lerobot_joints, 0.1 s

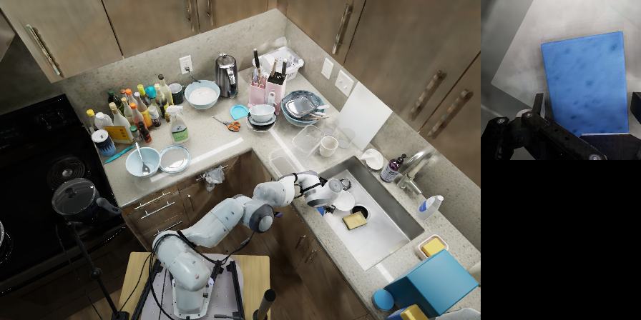R joints -44 83 -29 -48 45 126 134, 423 -655 12, 13 1 -99, -47 -88 -7, 88. Camera -315 -212 1604, 55 0 -83, 1 -100 1
{"j1.pos": -44.3, "j2.pos": 83.5, "j3.pos": -28.7, "j4.pos": -47.7, "j5.pos": 45.2, "j6.pos": 125.8, "j7.pos": 134.0, "grip.pos": 100}

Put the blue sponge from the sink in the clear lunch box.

{"j1.pos": -45.2, "j2.pos": 85.3, "j3.pos": -28.3, "j4.pos": -45.5, "j5.pos": 45.4, "j6.pos": 126.5, "j7.pos": 133.8, "grip.pos": 100}
